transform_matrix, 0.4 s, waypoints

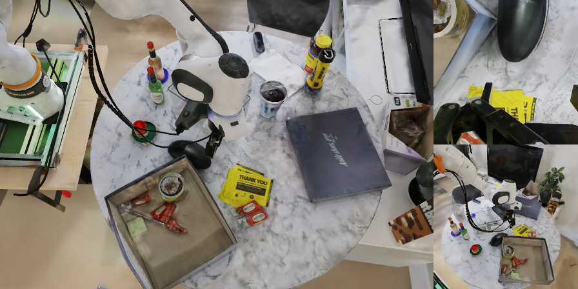R 591 -173 131, -12 -7 -99, 36 93 -11, 88. Camera 602 -595 974, -1 45 -89, 100 2 0
matrix: -0.924 0.363 -0.121 0.591 0.372 0.926 -0.067 -0.173 0.088 -0.106 -0.990 0.131; gripper: 0.088

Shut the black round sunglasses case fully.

matrix: -0.923 0.383 -0.027 0.510 0.384 0.920 -0.077 -0.146 -0.005 -0.081 -0.997 0.124
